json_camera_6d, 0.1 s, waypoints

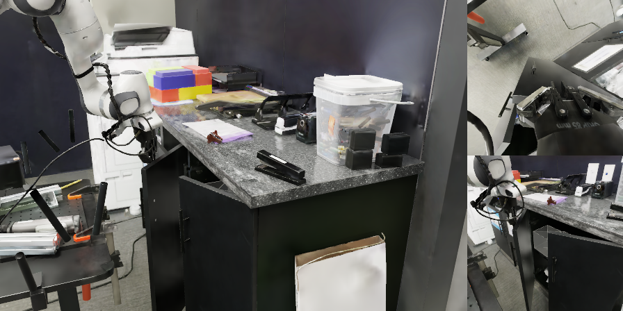R -286 33 1496, 9 86 50, 12 -51 85, 18. Camera 579, 0 -94 -34
{"arm": {"position": [-0.286, 0.033, 1.496], "rotation": [-0.989, 0.015, 0.150, 0.121, -0.511, 0.851], "gripper": 0.018}}

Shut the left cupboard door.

{"arm": {"position": [-0.273, 0.045, 1.482], "rotation": [-0.990, 0.125, 0.067, -0.017, -0.575, 0.818], "gripper": 0.018}}
